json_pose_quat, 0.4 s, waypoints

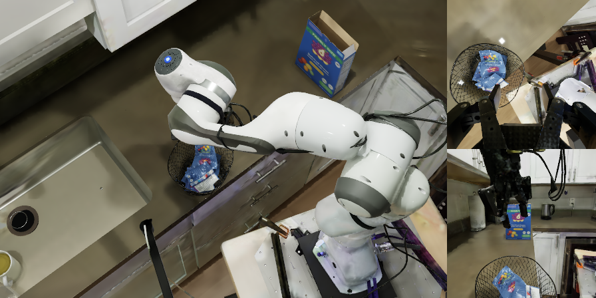R 343 269 238, -9 -28 -96, -35 -89 29, 63. Camera -312 486 1575, 40 -15 -90, -34 -94 0
{"arm": {"position": [0.343, 0.269, 0.238], "rotation": [0.147, 0.972, -0.185, -0.017], "gripper": 0.063}}

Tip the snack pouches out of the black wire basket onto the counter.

{"arm": {"position": [0.369, 0.341, 0.202], "rotation": [0.163, 0.957, -0.239, -0.037], "gripper": 0.056}}
